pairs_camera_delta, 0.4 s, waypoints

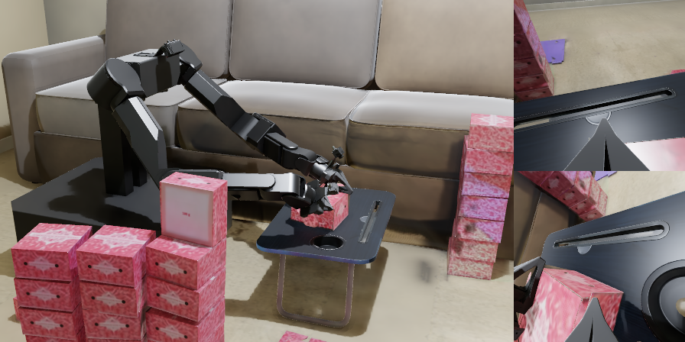R 214 111 1731, 72 38 58, -8 87 -49, 0. L 290 62 1841, 77 56 -31, -53 29 -80, 0. Camera 1029, 0 -94 -34

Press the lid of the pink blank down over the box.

R: position x=+2 y=-1 z=+5 rotation rx=-0.1 ry=+0.2 rz=-0.3 | L: position x=+1 y=+3 z=+2 rotation rx=+0.3 ry=-0.3 rz=+0.2
